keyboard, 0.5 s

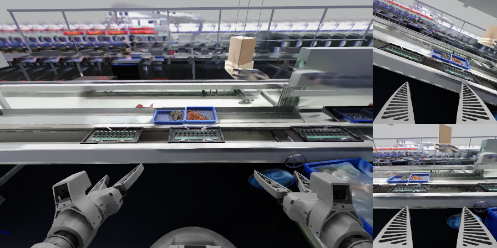R 291 409 327, 1 36 93, 100 1 -1, 119. L -214 409 337, 4 35 94, 94 -33 8, 119. Base. Camera 595, 0 54 84, 100 1 0

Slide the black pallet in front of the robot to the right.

B 25 -2 -1.6
